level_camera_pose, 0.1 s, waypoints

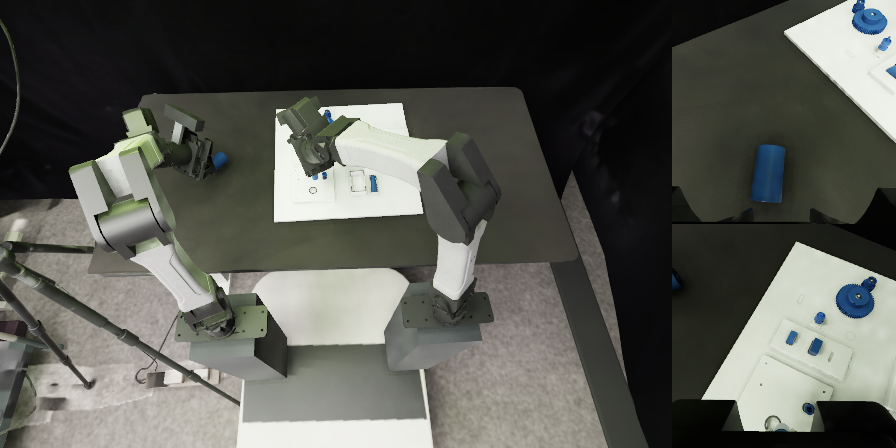R -60 729 526, -27 79 55, 88 -3 48, 13. L -345 770 566, 37 70 62, 85 1 -52, 48. Camera 830, -1 89 46, 100 1 0
R485682382473579555588497548013 L414693391537570562585501448048

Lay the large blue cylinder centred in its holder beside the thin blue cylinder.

R484690380477582552588495547000 L412693392542568561583500444048
